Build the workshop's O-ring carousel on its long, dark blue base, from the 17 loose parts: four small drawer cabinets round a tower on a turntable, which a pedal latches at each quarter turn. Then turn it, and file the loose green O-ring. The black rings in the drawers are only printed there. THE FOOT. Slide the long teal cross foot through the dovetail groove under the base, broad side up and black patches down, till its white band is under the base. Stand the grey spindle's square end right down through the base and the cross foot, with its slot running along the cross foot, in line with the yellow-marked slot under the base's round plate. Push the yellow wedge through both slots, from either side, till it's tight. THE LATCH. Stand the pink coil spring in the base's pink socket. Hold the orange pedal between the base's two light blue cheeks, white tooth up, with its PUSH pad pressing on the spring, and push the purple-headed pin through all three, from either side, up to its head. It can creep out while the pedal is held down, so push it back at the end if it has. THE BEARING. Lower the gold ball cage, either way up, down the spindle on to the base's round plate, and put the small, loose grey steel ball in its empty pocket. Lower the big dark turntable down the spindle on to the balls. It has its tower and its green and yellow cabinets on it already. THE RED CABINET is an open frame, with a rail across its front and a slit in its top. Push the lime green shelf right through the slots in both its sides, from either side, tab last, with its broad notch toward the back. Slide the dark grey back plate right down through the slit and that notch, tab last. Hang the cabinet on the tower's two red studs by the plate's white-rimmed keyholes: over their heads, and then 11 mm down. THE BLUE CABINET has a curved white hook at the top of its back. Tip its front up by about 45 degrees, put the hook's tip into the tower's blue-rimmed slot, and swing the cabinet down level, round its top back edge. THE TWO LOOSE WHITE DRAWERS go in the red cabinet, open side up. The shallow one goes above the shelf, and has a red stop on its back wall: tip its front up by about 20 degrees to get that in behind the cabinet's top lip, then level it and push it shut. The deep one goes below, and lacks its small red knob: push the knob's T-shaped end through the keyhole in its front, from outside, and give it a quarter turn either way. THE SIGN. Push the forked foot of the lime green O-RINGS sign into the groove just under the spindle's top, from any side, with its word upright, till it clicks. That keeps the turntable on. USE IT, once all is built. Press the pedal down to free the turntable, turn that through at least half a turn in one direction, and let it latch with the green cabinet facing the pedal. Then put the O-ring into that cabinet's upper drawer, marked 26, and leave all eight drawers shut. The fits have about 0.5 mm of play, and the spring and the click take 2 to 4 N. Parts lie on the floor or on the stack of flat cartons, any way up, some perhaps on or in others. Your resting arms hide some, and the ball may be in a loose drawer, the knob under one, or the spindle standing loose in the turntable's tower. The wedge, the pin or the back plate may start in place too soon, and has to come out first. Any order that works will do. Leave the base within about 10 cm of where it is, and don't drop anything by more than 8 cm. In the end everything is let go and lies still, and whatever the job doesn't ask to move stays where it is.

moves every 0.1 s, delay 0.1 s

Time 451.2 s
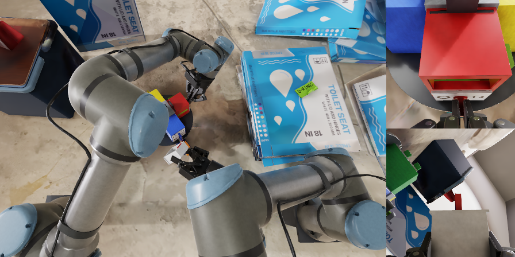C571 R487665288413500549460442429060 L496711357454582465441501581008

hold
hold
hold
hold
L500499500500500500516
L500499500500500500516
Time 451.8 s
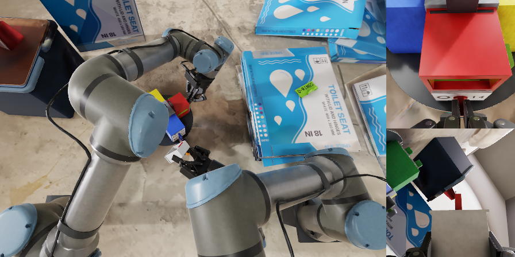C571 R487665288413500549460442429060 L496711357454582465441501581008

L500499500500500500516
L500499501500500500506
hold
hold
hold
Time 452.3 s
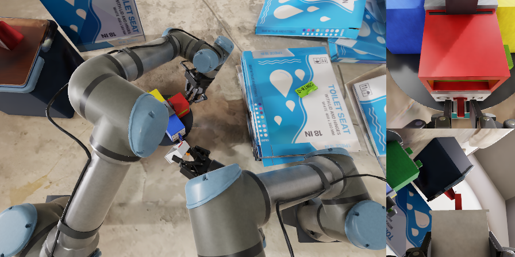C571 R487665288413500549460442429060 L496711357454581465441501581024

hold
L510481507
L521462513500499500500
L515448501497493501500
L502449483494487502500
L486451467492481503500
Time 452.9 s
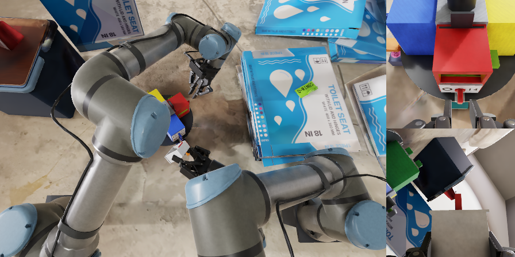C571 R487665288413500549460442429060 L500695357456580459435503576024

L482453464492480503500
L479455460492479503500
L479455461492480503500
L479455461492480503500
L479456461491480503500
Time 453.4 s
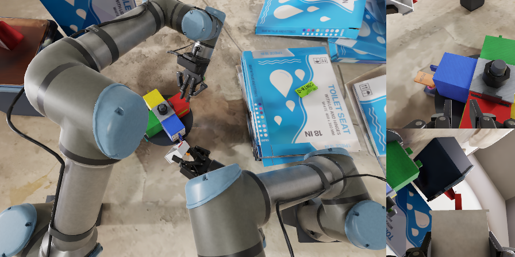C571 R487665288413500549460442429060 L491674340469571437414508551024

L480456461491480503500
L479455461492479503500
L479455461492480503500
L479455461492479503500
L488472476494487502500
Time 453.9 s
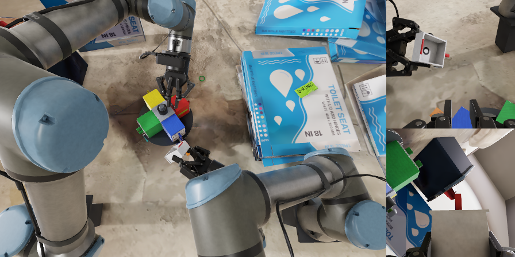C571 R487665288413500549460442429060 L483656323487562422403508523024

L495488490498494501500
hold
hold
hold
hold
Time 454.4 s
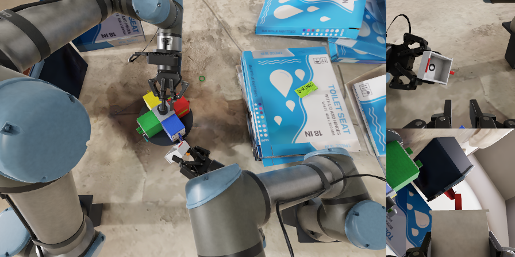C571 R487665288413500549460442429060 L481651319493559419401508514024

L498502498499498500500
L494509495496493502500
L487518491492484504500
L481527486487476506500
L477532480483469507500
L477533475480464509500
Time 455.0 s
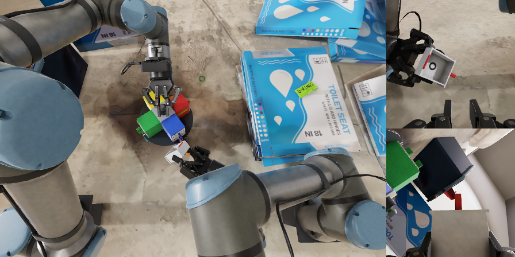C571 R487665288413500549460442429060 L475659314512546412401502487024

L479531471477461510500
L483528470474459511500
L487523470473460510500
L491517472472461509500
L495512474473464508500
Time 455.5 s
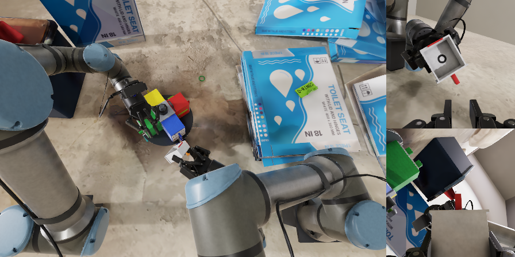C571 R487665288413500549460442429060 L467672300561517423429470437024

L499507479474468506500
L501504483478474505500
L502501489483480503500
L501500493489488502500
L500500498495495501500
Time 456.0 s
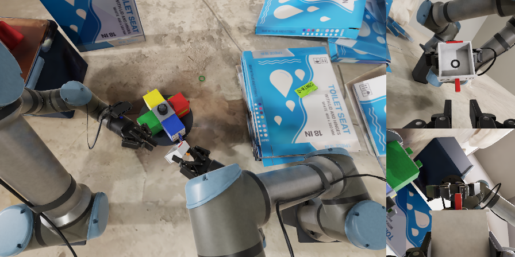C571 R487665288413500549460442429060 L467673292585502448457445428024

hold
hold
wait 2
L505500498
L510500495
L514500492500499499500
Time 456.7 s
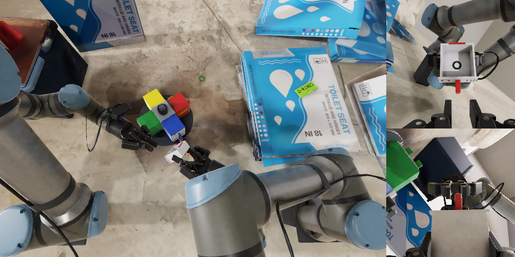C571 R487665288413500549460442429060 L469673291587501450460442429024

L514500492
L509500494
L509501495
L508500495
L510500495
